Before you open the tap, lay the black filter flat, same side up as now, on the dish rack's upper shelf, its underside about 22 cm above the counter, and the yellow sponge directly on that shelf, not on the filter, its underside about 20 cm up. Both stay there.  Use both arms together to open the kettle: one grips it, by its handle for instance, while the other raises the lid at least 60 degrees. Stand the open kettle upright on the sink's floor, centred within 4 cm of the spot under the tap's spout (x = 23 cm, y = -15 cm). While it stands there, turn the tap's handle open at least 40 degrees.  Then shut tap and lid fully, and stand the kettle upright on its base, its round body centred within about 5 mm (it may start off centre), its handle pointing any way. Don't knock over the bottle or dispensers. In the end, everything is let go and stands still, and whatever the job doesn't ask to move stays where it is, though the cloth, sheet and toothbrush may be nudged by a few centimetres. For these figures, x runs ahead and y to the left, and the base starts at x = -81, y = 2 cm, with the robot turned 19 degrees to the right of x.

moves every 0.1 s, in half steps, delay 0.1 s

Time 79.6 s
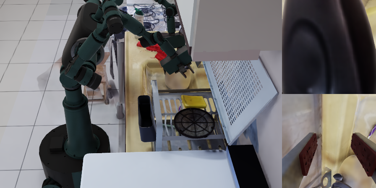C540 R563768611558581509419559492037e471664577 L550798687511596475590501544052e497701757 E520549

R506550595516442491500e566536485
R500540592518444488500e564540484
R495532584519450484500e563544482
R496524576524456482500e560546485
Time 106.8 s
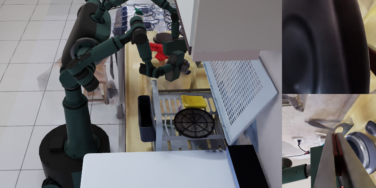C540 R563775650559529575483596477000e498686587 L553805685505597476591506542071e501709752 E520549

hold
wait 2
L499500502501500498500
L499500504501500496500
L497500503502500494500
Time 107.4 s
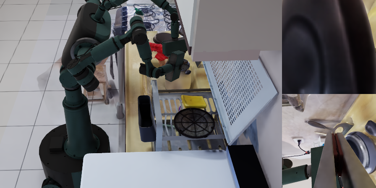C540 R563775650559529575483596477000e498686587 L553805685505597476591506542070e501709752 E520549

L499500504
L501500503501500498460
L500500500501500498460
L500500500501500498460
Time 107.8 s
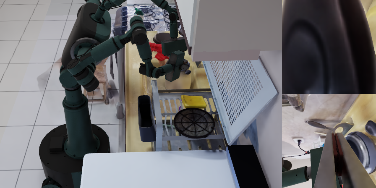C540 R563775650559529575483596477000e498686587 L552805685508597476591503542055e500707753 E520549

L499500502500500500460
L500500500500500500460
L500500500500500500460
hold
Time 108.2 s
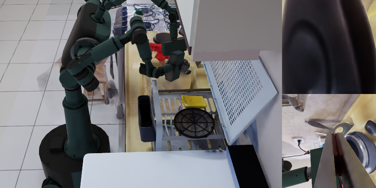C540 R563775650559529575483596477000e498686587 L552805685508597476591503542052e500707753 E520549

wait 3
L498488499499500497490
L498476499
L500470500497500497490
L500470500
L498470499497500497490
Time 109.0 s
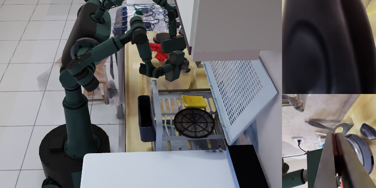C540 R563775650559529575483596477000e498686587 L551801686509597476591501541052e499704754 E520549

L499472497
L501470498497500497490
L500478500
L500490500
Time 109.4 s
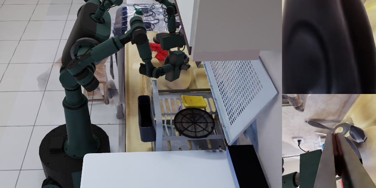C540 R563775650559529575483596477000e498686587 L551796686511596475591500541052e497701756 E520549

hold
hold
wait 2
L498492499e497494503
L485478501499494502490e485474501
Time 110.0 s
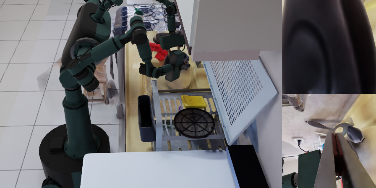C540 R563775650559529575483596477000e498686587 L551794686512596474591500541052e496699756 E520549

L467458502499488502490e467450498
L453440505501482503490e448430495
L441428509500478504490e431418491
L427422517500472504490e412410490
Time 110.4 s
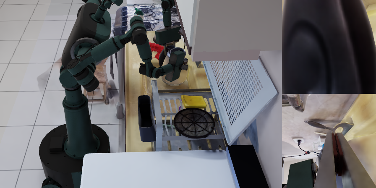C540 R563775650559529575483596477000e498686587 L542785687511596476586503551052e488688756 E520549

L419422522503464503490e394410487
L416426530503460503490e379414486
L412434533499458502490e368426486
L414442535497454501490e363438488
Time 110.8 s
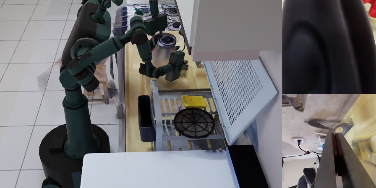C540 R563775650559529575483596477000e498686587 L524770692513597480568506573052e465670753 E520549

L420450536496452500490e364454486
L430460533494454500490e370470487
L439468530494460498490e383482487
L451476522494466498490e403492491
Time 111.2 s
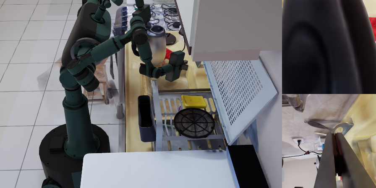C540 R563775650559529575483596477000e498686587 L506761699518597483538509592053e439661750 E520549

L464484516494474498490e429498494
L479492509496486499490e458500497
L492496503e484500498
hold
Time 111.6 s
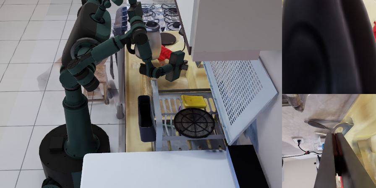C540 R563775650559529575483596477000e498686587 L499759702522596483523512597053e425660749 E520549

hold
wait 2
L510500508500496500490e503500499
L532504527500484500490e514500497
L559510557501472498490e526500493
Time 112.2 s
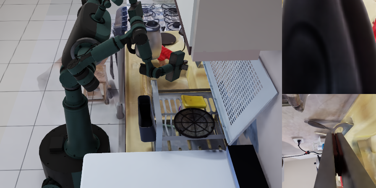C540 R563775650559529575483596477000e498686587 L501759704522596483519512597053e426660748 E520549

L578518588503462499490e537500488
L583524613504454500490e547502488
L579528633507448498490e552504488
L570530647509446499490e554506489
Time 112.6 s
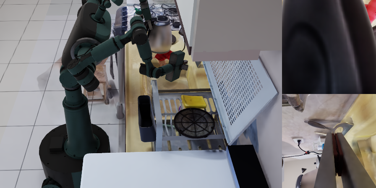C540 R563775650559529575483596477000e498686587 L518763725527596494488510599053e434661746 E520549

L554530649509448499490e554508489
L535528642509454499490e549508491
L520522628509460499490e541508492
L509516598508470501490e532508495
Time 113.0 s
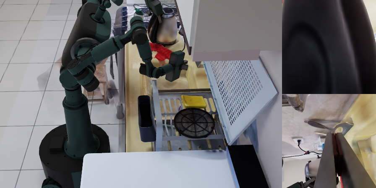C540 R563775650559529575483596477000e498686587 L529769756528596510453504588053e445662745 E520549

L504510557506482500490e520506497
L501504520502494501490e507502498
hold
hold
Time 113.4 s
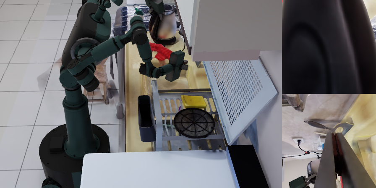C540 R563775650559529575483596477000e498686587 L529771767525595516443501582053e449663744 E520549

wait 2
R500498500500500500540 L500506500
R500498500500500500540 L500512500
R500500500500500500540 L498512499
R500500500500500500540 L499510497
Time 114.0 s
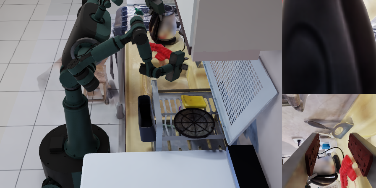C540 R563775650559529575483596477040e498686587 L530772767525595516443501582053e450663744 E520549

R500498500500500500537 L499510497
R500498500500500500521 L500510500
L500508500
L500506500
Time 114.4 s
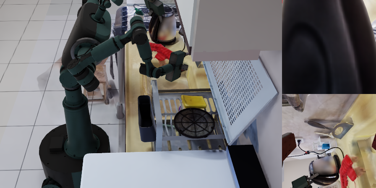C540 R563775650559529575483596477086e498686587 L529774767525595516443501582053e451664744 E520549

L500506500
L501506498
L500506500
L500506500
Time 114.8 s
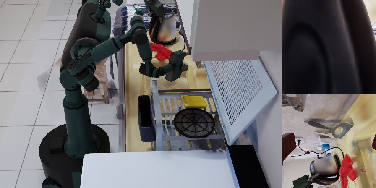C540 R563775650559529575482596477086e498686587 L530776767525595517443501582053e452664744 E520549

L500504500
L500504500
hold
L500502500
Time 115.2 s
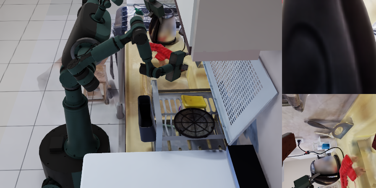C540 R563775650559529575482596477086e498686587 L530777767525595517443501582053e452664744 E520549

L502504501
L502504501
L500504500
L500504500
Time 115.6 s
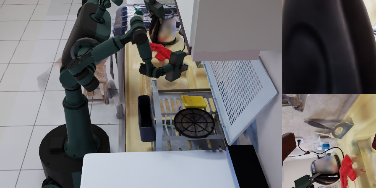C540 R563775650559529575482596477086e498686587 L530778767525595517443501582053e453664744 E520549

L502504501
L502504501
hold
hold
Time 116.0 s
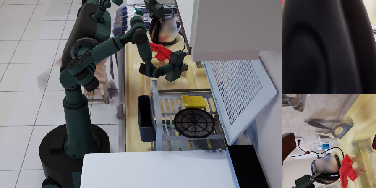C540 R563775650559529575482596477086e498686587 L530778767526595517443501582053e454665745 E520549

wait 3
L500500500498500499534
L500500500498500499534
L498500499500500500526
L498500499500500500508
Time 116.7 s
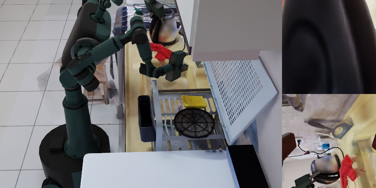C540 R563775650559529575482596477086e498686587 L531778767526595516443502582082e454664745 E520549

hold
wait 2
L496488499
L495478496
L493472495
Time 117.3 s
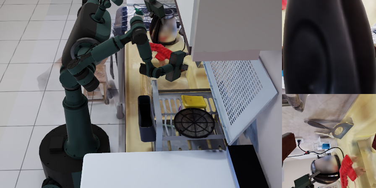C540 R563775650559529575482596477086e498686587 L530777767526595516443502582086e452664745 E520549

L493472495
L493474495
L493474497
L493472495
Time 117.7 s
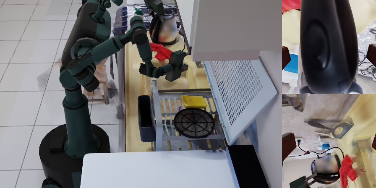C540 R563775650559529575482596477086e498686587 L529771766526595516443502582086e448663744 E520549

L493474495
L495474496
L495472496
L493472497
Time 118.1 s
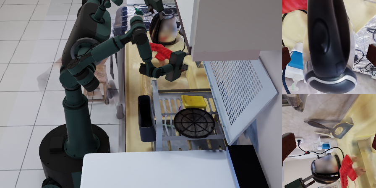C540 R563775650559529575482596477086e498686587 L527766765526595516443503582086e444662743 E520549

L493474497
L493474495
L493472495
L493472495
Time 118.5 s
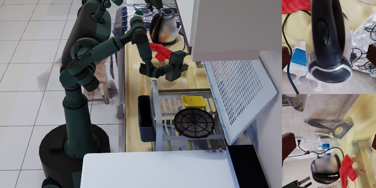C540 R563775650559529575482596477086e498686587 L526760764526595515443503582086e440662742 E520549

L493474495
L494486498
hold
hold
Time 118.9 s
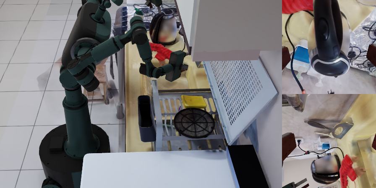C540 R563775650559529575482596477086e498686587 L525756763527595516443503582086e437662741 E520549

hold
hold
hold
hold
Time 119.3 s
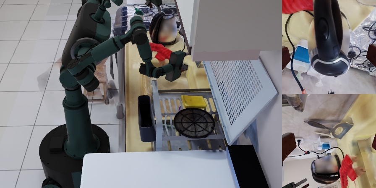C540 R563775650559529575482596477086e498686587 L525756763527595516443503582086e437662741 E520549

hold
hold
hold
hold
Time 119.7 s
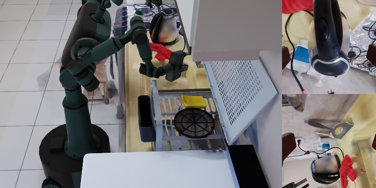C540 R563775650559529575482596477086e498686587 L525755763527595516443503582086e437662741 E520549

hold
hold
hold
hold
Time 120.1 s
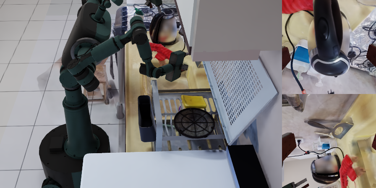C540 R563775650559529575482596477086e498686587 L525755763527595516443503582086e437662741 E520549

done
